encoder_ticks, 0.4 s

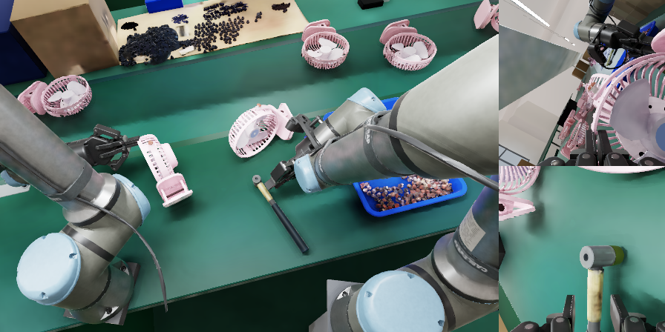R joints -63 -103 -141 -28 137 -15, 299 -80 60, -32 65 -68, 52 -48 -71, 35. L joints -23 -106 -135 -121 44 -118, 344 283 153, 36 -93 2, -45 -19 -87, 6. Camera -90 -110 776, 52 12 -85, 12 -99 -6
1337,875,449,1733,3609,1878,35,1782,843,510,674,2547,708,6

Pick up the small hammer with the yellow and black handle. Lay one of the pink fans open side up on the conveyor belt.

1619,1069,334,1925,3190,2209,43,1782,842,510,674,2547,708,0
